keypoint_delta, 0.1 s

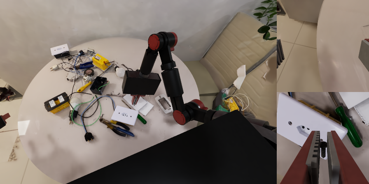R -17 531 318, -25 95 -19, 95 28 14, 6. L -602 527 227, -27 65 71, 93 -1 37, 70. Base. Head -22 55. Camera 658, 0 82 57, 100 0 0

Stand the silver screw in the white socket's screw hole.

R502512498491491482479493488 L500500500500500500500501500 B500500500 E500499
